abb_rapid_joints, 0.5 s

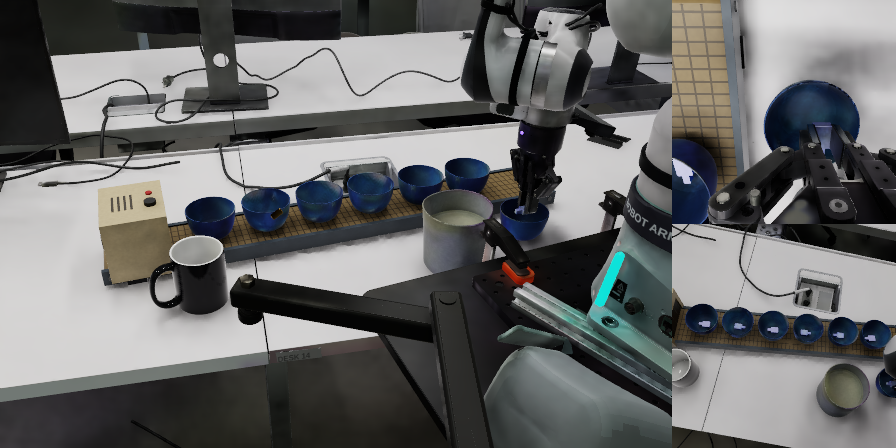R joints -14 43 0 -135 29 177 -129, 419 -153 70, -1 2 -100, -100 7 1, 16. Camera -384 528 667, 79 -30 -54, -36 -93 0
MoveAbsJ [-14.5,42.8,-0.3,-135.3,29.3,177.2,-129.2], vmax, fine, tool0;
g_MoveTo 16.4;

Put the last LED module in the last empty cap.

MoveAbsJ [-16.6,51.3,1.4,-129.4,28.6,180.9,-130.1], vmax, fine, tool0;
g_MoveTo 0.0;
